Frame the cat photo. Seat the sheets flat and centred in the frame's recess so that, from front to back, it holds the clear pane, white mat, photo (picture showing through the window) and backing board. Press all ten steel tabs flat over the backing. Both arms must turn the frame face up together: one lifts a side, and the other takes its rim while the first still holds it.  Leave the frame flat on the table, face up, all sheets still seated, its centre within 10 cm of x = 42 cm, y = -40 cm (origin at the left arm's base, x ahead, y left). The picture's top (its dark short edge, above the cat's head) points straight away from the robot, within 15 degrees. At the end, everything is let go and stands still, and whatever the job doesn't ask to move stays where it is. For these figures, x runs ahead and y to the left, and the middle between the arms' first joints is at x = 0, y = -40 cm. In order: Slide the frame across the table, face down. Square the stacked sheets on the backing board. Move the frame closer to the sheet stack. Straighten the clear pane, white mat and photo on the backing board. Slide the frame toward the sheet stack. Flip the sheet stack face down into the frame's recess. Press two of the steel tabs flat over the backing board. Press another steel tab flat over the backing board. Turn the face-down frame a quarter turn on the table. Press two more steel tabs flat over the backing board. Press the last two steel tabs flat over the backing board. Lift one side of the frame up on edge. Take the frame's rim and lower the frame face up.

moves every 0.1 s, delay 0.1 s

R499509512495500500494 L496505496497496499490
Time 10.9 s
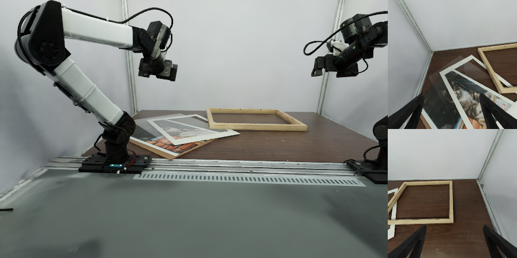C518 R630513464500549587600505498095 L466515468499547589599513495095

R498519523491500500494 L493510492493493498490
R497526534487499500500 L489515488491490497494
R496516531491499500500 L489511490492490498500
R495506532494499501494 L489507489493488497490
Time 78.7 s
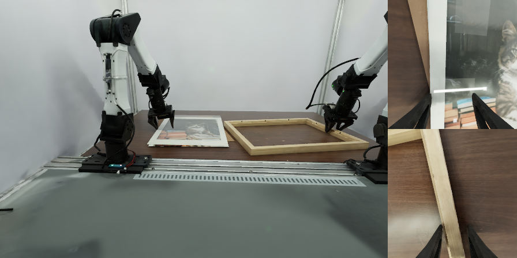C518 R650573466500594535600502494042 L467573476516594529599483499070

R498501499
R498501499
R498501498
R498501498
R498501498
R498501498
R498501498
R498501498
R499501498
R499501498
hold
R499501498
hold
R500501498
hold
R498500498499494499500
R496500498500489499500
R494500497500484498500
R493499497500482499500
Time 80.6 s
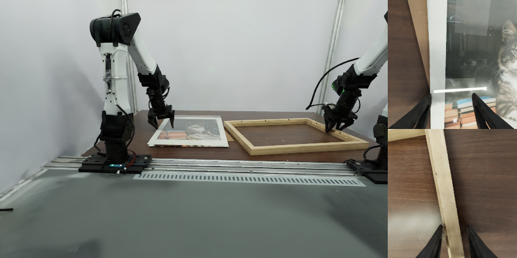C518 R650573465499594534600501501042 L467573476516594529599483499070

R493501497500486499500
R495502497500490500500
R496502498500495500500
R498502498500497501500
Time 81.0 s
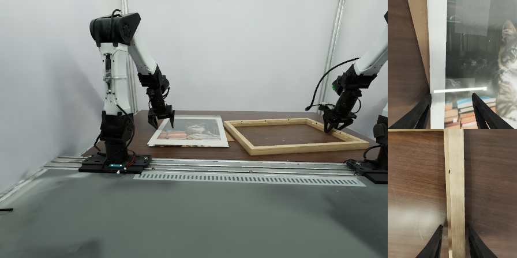C518 R649573465497594533599500512042 L467573476516594529599483499070

R497502498500498501470
R498502498500499501470
R498502498500499501481
R498502498500499501487
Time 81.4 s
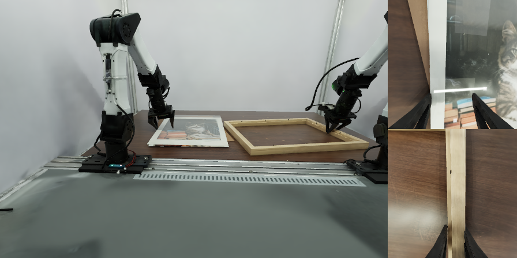C518 R649573465496594533599499512026 L467573476516594529599483499070

R498502498500499501487
R498502498500499501487
R498502498
R498502498
R498502498
R498502498
R498502498
R500502498
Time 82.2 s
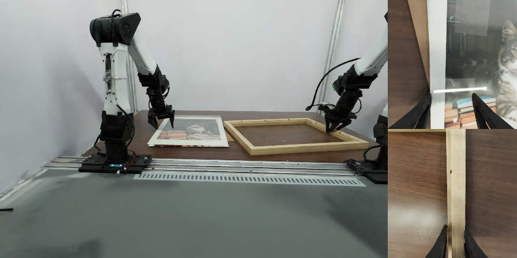C518 R649573465495594534599500513026 L467573476516594529599483499070

R500502498
R500502498
R500502498
R500502498
R500502498
R500502498
R500502498
R499495501500500502490
R498489503502500505490
R498484504502500506490
R496478505502499507490
R496479505502500506490
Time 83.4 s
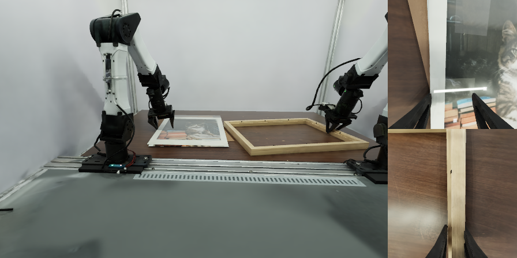C518 R649573465494594534599502514026 L467573476516594529599483499070

R496478507503500505490
R496479510504503505490
R497480512504505505490
R498480514504509505490
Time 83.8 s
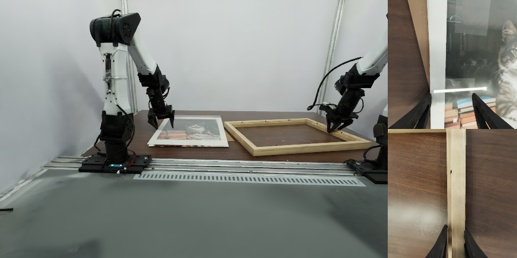C518 R649573463493594533599502515026 L467573476516594529599483499070

R499480515504512505490
R501480516504515505490
R503480518504517505490
R503480519505517504490
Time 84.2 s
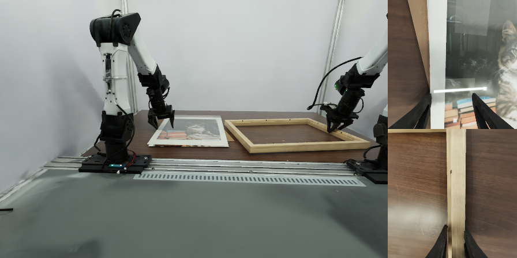C518 R649573463494594533600503508026 L467573476516594529599483499070

R502480520505516504490
R500480520505512504490
R499480519506509503490
R498481519506507503490
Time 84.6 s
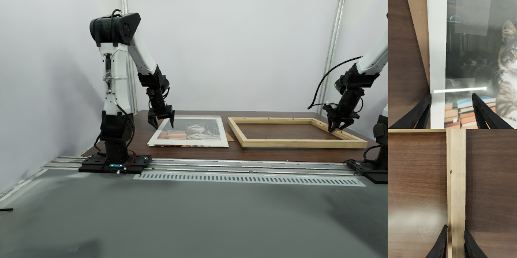C518 R651572463497595532600503499026 L467573476516594529599483499070

R498481520506505503490
R498481520506505503490
R498482519506505503490
R498486515506503503490
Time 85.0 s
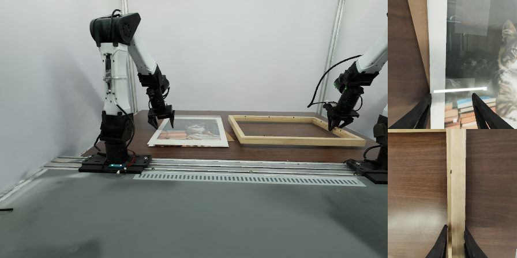C518 R651570466498594535600504496026 L467573476516594529599483499070

R497493508503502502490
R497497503
R498497503
R498497503
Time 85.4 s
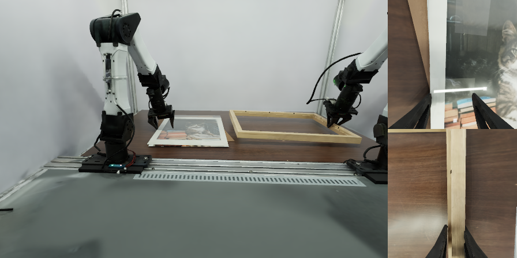C518 R650568468498593536600505493026 L467573476516594529599483499070

R499498503
R499498502
R499499501
hold
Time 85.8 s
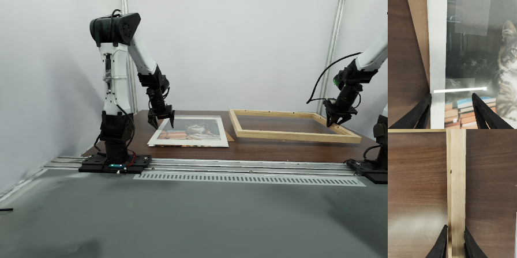C518 R650568468497593536600506494026 L467573476516594529599483499070

hold
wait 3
R502503500500499498490
R503507500499499497490
R503507500499499497490
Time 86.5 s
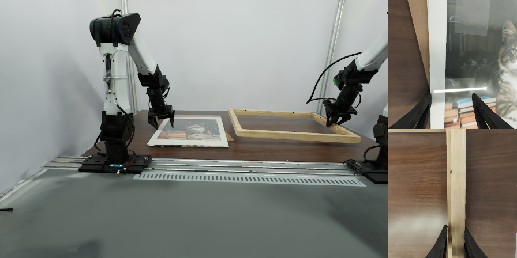C518 R650568468497593537600506494026 L467573476516594529599483499070

R504510499499500496490
R505513498498500495490
R505516496497500494490
R506519494496500494490
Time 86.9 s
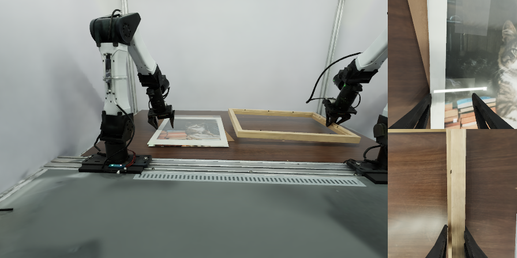C518 R650568469497592538600505495026 L467573476516594529599483499070

R507521492495501493490
R507521491495501494490
R506520490495501495490
R505519489495501496490
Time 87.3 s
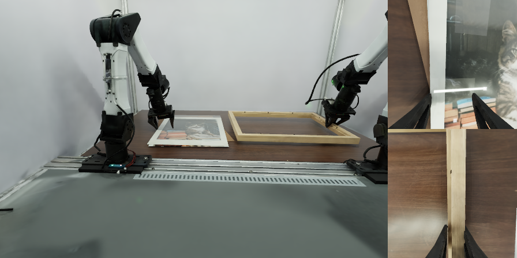C518 R650569470499592538600503495026 L467573476516594529599483499070

R505518488495501496490
R505518488495501496490
R504517488495501496490
R504517488495501496490
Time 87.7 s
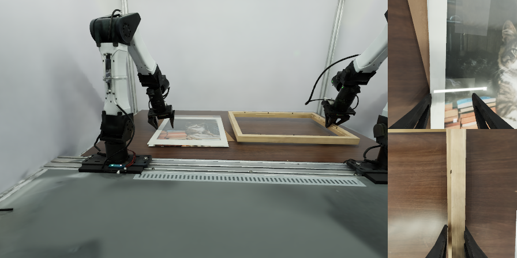C518 R651570470500592538600502495026 L467573476516594529599483499070

R504515489495501497490
R503510492497501498490
R504504497
R504501499500500497490
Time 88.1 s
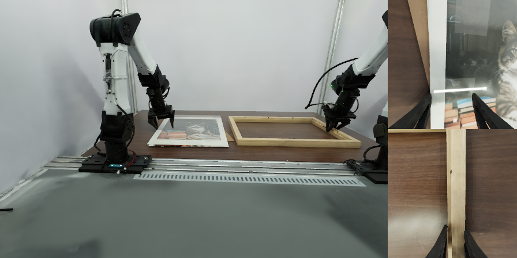C518 R650573467500594534600502494026 L467573476516594529599483499070

R504501499
R504501499
R503501499
R503501499
R503501499
R503501499
R503501499
R503501499
R503501499
R503501499
R499500501 L500502497496502498500
R495500502 L501504494492504496500
R493500503500499499490 L503504495492504495500
R492500504 L504503495493504495500
R495500501 L505503495495504496500
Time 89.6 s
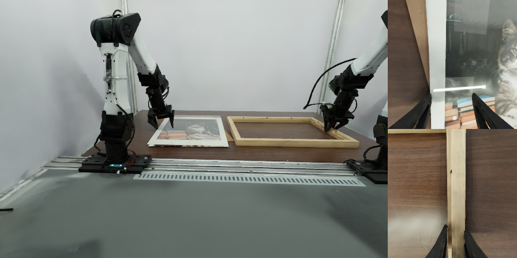C518 R648573468500594535600502496026 L467573476518595526598481498070

R495500498 L506503495496503496500
R492500493 L507504495496503496500
R489500488 L507503494495503496500
R487500483499500499490 L507503495496503496500
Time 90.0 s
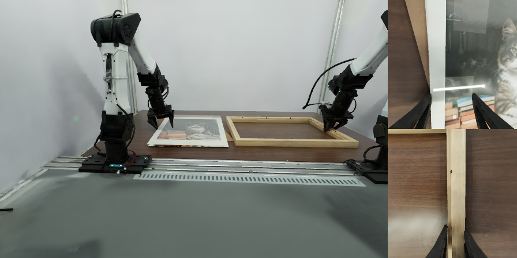C518 R647573468500593536600502496026 L467573476518595526598482498070

R486501479 L508503495496503496500
R486501476 L509503495496503495500
R487501475497500499490 L509503495496503495500
R487501475496500499490 L509503495496503495500
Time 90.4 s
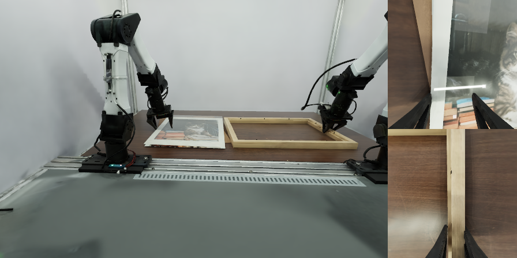C518 R644573463500593538600501497026 L466573476517595526598483499070

R488501476496500500490 L510503495496504495500
R491501480496500500490 L510503496496504495500
R492501480496499500490 L511503495496504494500
R492501482496499500490 L511503495497504494500
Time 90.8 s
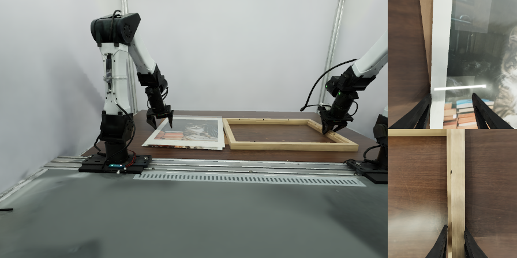C518 R642573459501592538600501496026 L466573476517595525599483499070

R491501482496499500490 L511502496497503494500
R491500484496499500490 L512502495497503494500
R491500484495498500490 L512502495497503494500
R491501484495498500490 L513502495497504494500
